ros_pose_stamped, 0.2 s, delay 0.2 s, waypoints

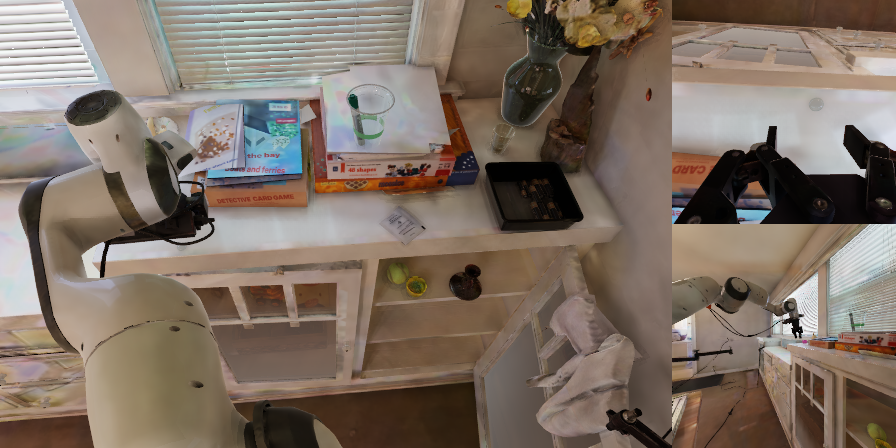R 800 117 460, 18 -6 -98, 20 98 -2, 68. Camera 229 1 1135, 56 -21 -80, -33 -94 1
pose: {position: {x: 0.8001, y: 0.1166, z: 0.4599}, orientation: {x: 0.100, y: 0.991, z: -0.021, w: 0.091}}
gripper: {position: 0.0677}

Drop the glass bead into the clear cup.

pose: {position: {x: 0.7979, y: 0.1344, z: 0.4599}, orientation: {x: 0.099, y: 0.993, z: -0.006, w: 0.068}}
gripper: {position: 0.0680}
